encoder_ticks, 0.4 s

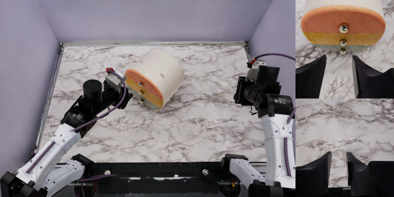R joints -7 56 68 -57 -2 -2, 250 -329 249, 69 -5 -72, -7 -100 0, 26. L joints -29 53 44 -9 12 3, 277 120 246, 72 -62 -31, -65 -76 2, 46. Camera -164 38 965, 49 0 -87, -1 -100 0
1968,2691,2819,1402,2029,2026,26,1720,2652,2553,1941,2182,2077,46

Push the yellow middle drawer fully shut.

1968,2691,2819,1402,2029,2026,26,1723,2649,2546,1889,2188,2095,47
